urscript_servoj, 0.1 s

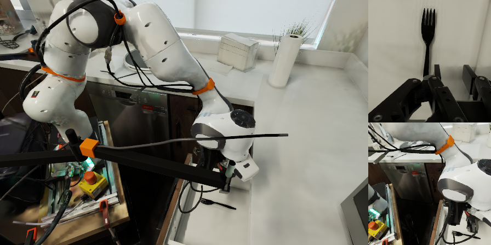R joints -26 31 -13 -116 12 145 -13, 456 -370 -63, -3 3 -100, 58 82 1, 34. Camera 157 -695 615, 30 70 -65, 92 -40 0
servoj([-0.4598, 0.5328, -0.2230, -2.0312, 0.2160, 2.5268, -0.2259])
rq_move(157)

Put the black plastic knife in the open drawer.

servoj([-0.2936, 0.3259, -0.2525, -2.1995, 0.0550, 2.4134, -0.0851])
